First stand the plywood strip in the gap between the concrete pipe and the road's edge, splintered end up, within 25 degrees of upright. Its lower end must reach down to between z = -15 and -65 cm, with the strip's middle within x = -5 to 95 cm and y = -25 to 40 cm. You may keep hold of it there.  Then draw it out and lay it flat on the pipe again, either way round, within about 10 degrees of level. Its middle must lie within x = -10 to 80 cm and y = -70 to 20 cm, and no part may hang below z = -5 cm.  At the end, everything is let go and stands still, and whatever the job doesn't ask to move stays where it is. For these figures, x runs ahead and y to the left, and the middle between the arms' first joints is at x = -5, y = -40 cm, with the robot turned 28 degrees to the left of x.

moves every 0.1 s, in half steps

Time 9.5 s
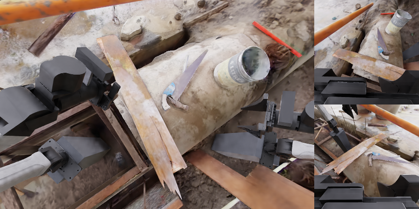C574 R593624273431567526535499594073 L471623297551564558575500434074

L495514512508506502500
L489528527516510503500
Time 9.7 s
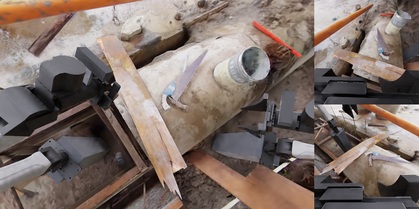C574 R593624273431567526535499594073 L471623297552563558574501433074

L482550543526518507500
L475568554531522512500
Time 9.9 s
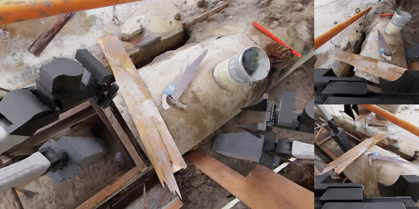C574 R593624273431567526535499594073 L469628300552560560572506431074

L485554545529522510500
L491546551533526508500
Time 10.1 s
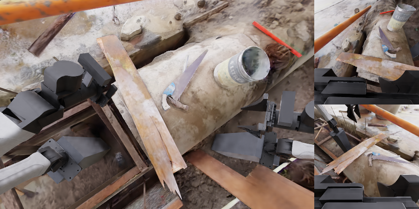C574 R593624273431567526535499594073 L466633304553559561569512429074

L493540556538530506500
L491538551534526506500
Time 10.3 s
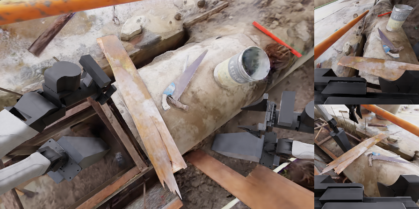C574 R593624273431567526535499594073 L465637308555555563565519426074

L487546551537526508500
L491550557539530508500
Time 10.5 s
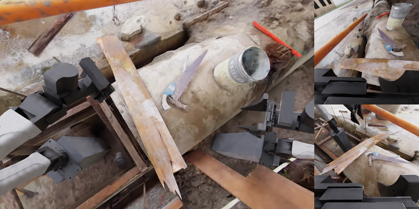C574 R593624273431567526535499594073 L464639311558550564561526425074

L493548550535526508500
L491558553535528510494
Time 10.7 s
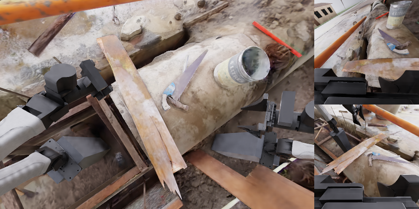C574 R593624273431567526535499594073 L462644315560547565557533424072

L493558552537530510494
L495548546535528508500
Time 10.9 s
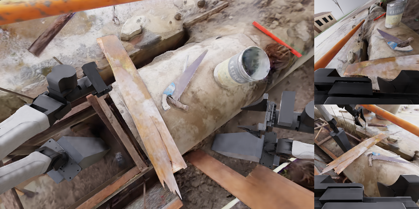C574 R593624273431567526535499594073 L461648319563543565552539424067

L489554549535528508500
L491550551541530508500
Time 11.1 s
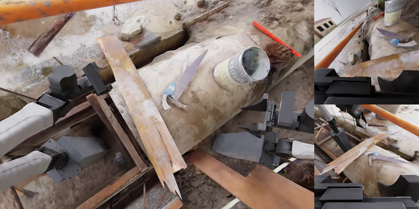C574 R593624273431567526535499594073 L459652323565540564547546424068

L495544544537528508500
L490550543537528510500
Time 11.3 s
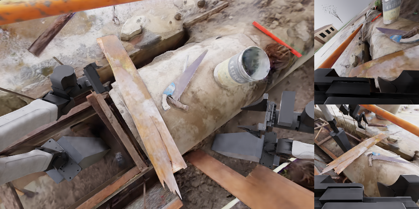C574 R593624273431567526535499594073 L458657327568536564542552425068

L493546544541530510500
L492540541536526506500
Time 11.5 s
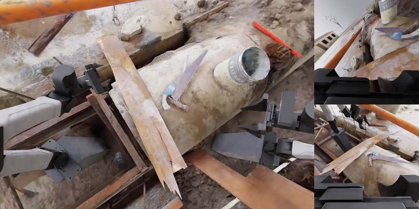C574 R593624273431567526535499594073 L457661332571532563537559428068

L486548539537528508500
L488548539541530510500
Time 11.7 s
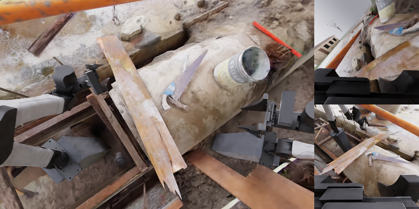C574 R593624273431567526535499594073 L455665335574529561532564430068

L492540535537528508500
L492540541541528508495
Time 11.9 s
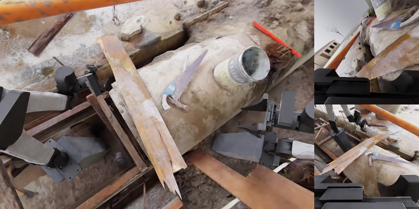C574 R593624273431567526535499594073 L453671338576528559527568432066

L493530548546530507495
L495522546542526508500
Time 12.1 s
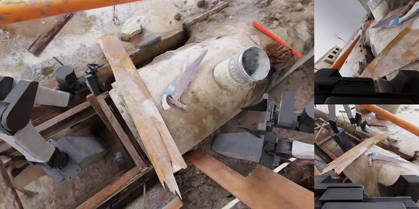C574 R593624273431567526535499594073 L452674342579523556522575438062

L492536537541526508500
L500544528543530510500
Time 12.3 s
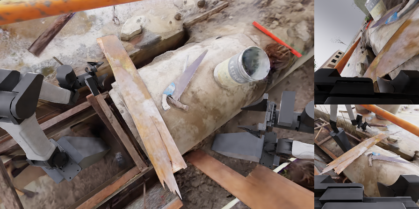C574 R593624273431567526535499594073 L451677346582519554518581444063

L505560520545532509500
L506570506539528510500
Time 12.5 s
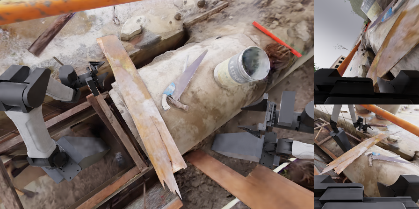C574 R593624273431567526535499594073 L451683349585516550513586451063

L510548493531522508500
L512534491528520506500
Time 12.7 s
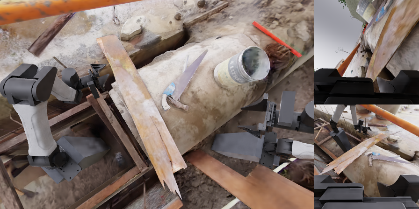C574 R593624273431567526535499594073 L451687349587515547509589455063

L510526493528518506500
L506532496524516507500
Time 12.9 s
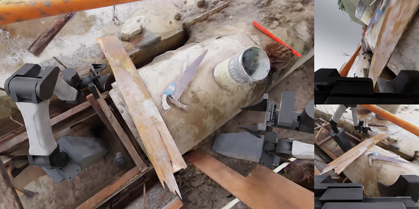C574 R593624273431567526535499594073 L452688350589512544506592462063

L503542490518514505500
L503536486510510503500
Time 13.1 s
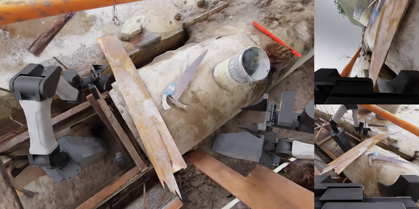C574 R593624273431567526535499594073 L453690350590511542504594466063

L501532488508510504500
L501528488508508504500
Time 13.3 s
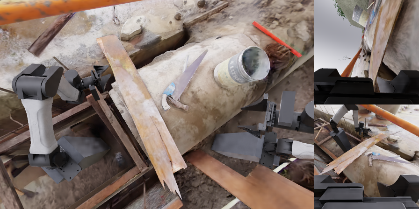C574 R593624273431567526535499594073 L453691350591510541503595469063

L501532490508508504500
L499538488506508504500
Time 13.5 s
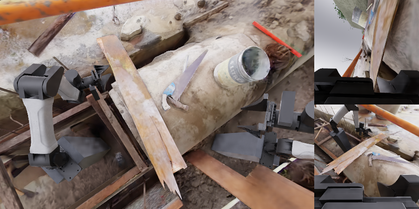C574 R593624273431567526535499594073 L453692350591510540502596472063

L499542486504508504500
L499534486502506502500
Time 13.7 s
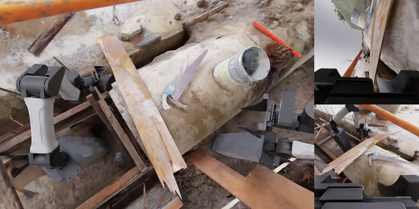C574 R593624273431567526535499594073 L453693350592509538501596474063

L499528486
L499522486
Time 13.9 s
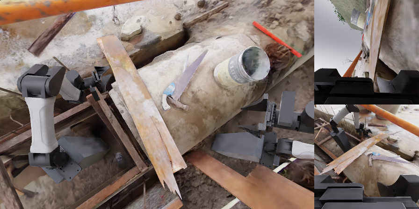C574 R593624273431567526535499594073 L454694350592509538501597474063

L497522486
L497522486
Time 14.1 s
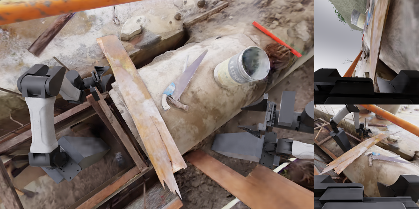C574 R593624273431567526535499594073 L454693350592509538501597475063

L497524486
L497522488
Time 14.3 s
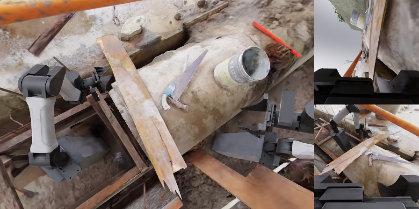C574 R593624273431567526535499594073 L453695349592509537501597474063

L498514492
L500506496
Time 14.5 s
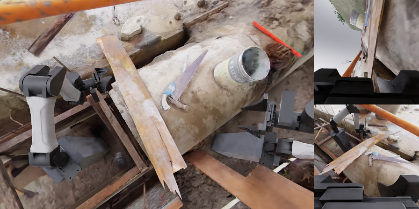C574 R593624273431567526535499594073 L453696349592510537500597474063

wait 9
L510512505
L523524511498500502500
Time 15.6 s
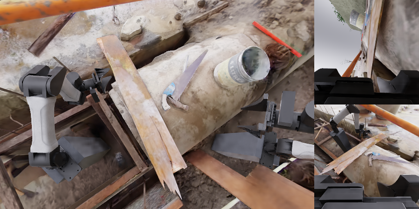C574 R593624273431567526535499594073 L453697348592510537500596473063

L537524520
L552516529
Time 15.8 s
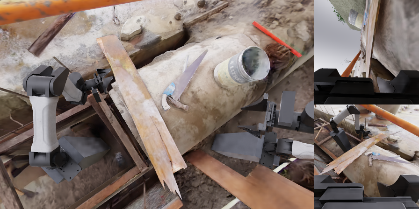C574 R593624273431567526535499594073 L456699349593510537500596473063

L560508533
L558508535
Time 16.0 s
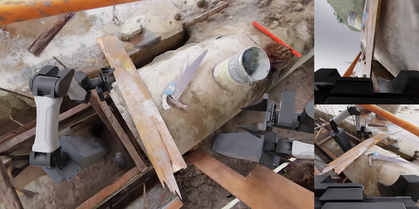C574 R593624273431567526535499594073 L462699351593510535499597476063

L550514533496496500500
L544518532492494500500
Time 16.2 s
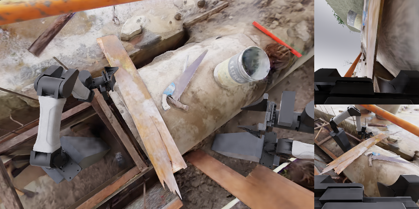C574 R593624273431567526535499594073 L466699353593510535499597477063

L527518522490494501487
L513514515490494501487
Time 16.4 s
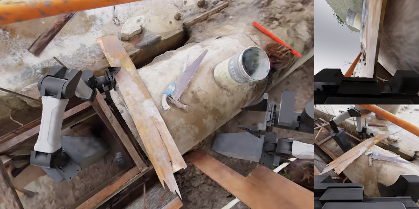C574 R593624273431567526535499594073 L469699354593510535498597476049

L503512512492494500500
L499510510492494500506
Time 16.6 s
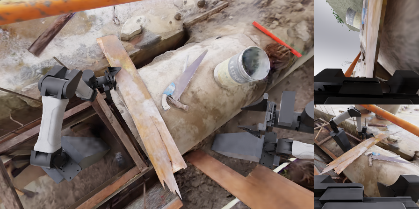C574 R593624273431567526535499594073 L468700355593511536498597476051

L501508510494496498500
L500506508494496498500
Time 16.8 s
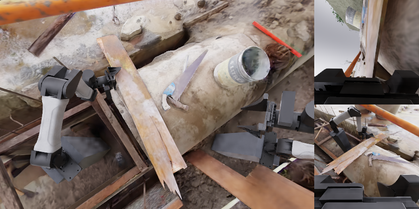C574 R593624273431567526535499594073 L468700355592511537499597475050

L502506506
L502504502
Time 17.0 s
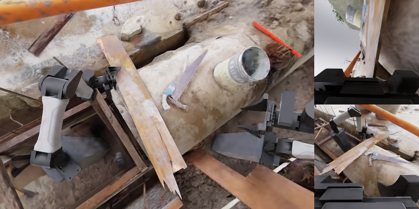C574 R593624273431567526535499594073 L468700356592511538499596474050

L502502500498500500475
L502502500500502500475
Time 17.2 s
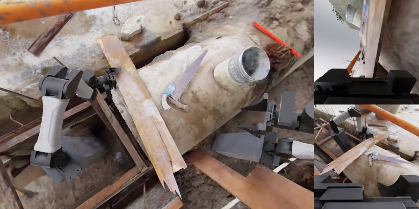C574 R593624273431567526535499594073 L468701356592511538499596473028

L502500500502502500462
L502498500502500498483
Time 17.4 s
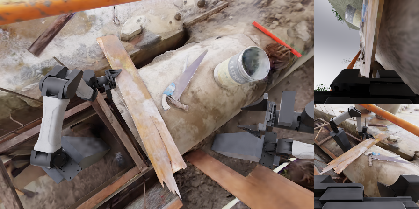C574 R593624273431567526535499594073 L469700356592510538499597475007

L500496500502500498491
L498514494494500496500
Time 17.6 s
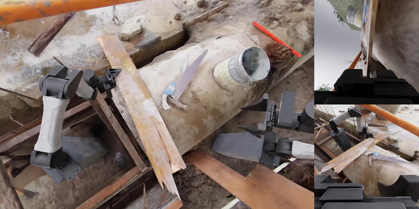C574 R593624273431567526535499594073 L469699357592509538500597476004

L500512494
L500510494498498496500
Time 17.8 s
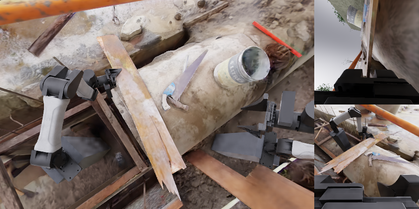C574 R593624273431567526535499594073 L469699357592509538501597476004

L500510494
L500510496
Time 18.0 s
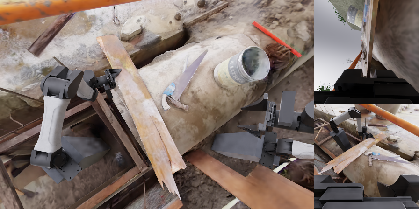C574 R593624273431567526535499594073 L469700356592508538502597476004

L496498494
L491488490
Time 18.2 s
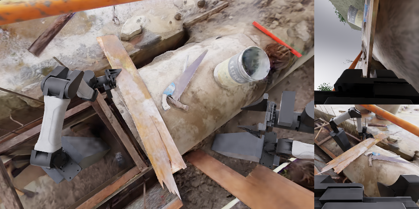C574 R593624273431567526535499594073 L468700356592508539502597476004

L485476487
L481462485
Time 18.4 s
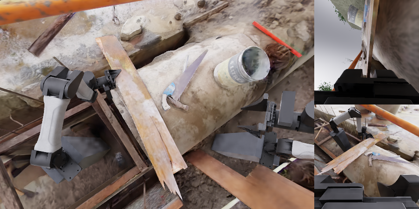C574 R593624273431567526535499594073 L468699355592508539502597476004

L481450485
L481438491
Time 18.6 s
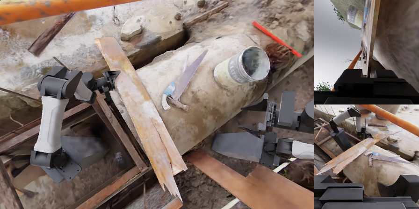C574 R593624273431567526535499594073 L467699352591510539501596474005

L482434497
L484428503504504496496
